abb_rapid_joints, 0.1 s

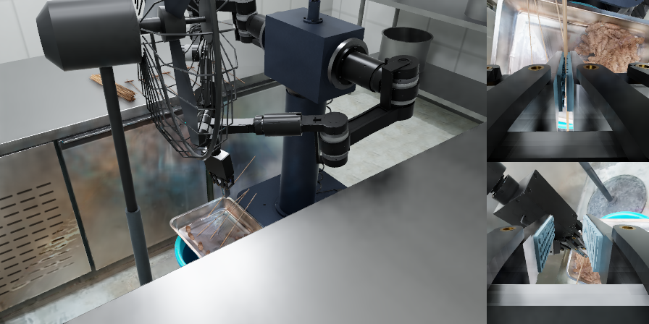R joints -9 29 -120 82 33 52, 416 -29 741, 40 68 -61, 30 -73 -62, 28. L joints 11 95 -39 85 -88 -60, 402 60 560, -22 -8 -97, -29 96 -2, 1. Camera 1024 1099 1522, -46 -69 -56, -83 56 0
T_ROB_R: MoveAbsJ [-8.9,29.3,-120.1,81.6,33.4,51.9], vmax, fine, tool0;
T_ROB_R: g_MoveTo 27.9;
T_ROB_L: MoveAbsJ [10.8,94.7,-39.4,85.2,-88.2,-59.8], vmax, fine, tool0;
T_ROB_L: g_MoveTo 1.4;

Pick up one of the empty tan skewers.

T_ROB_R: MoveAbsJ [-9.0,29.0,-120.1,82.0,33.4,51.2], vmax, fine, tool0;
T_ROB_R: g_MoveTo 29.0;
T_ROB_L: MoveAbsJ [9.6,94.7,-38.1,82.6,-89.3,-61.4], vmax, fine, tool0;
T_ROB_L: g_MoveTo 0.0;
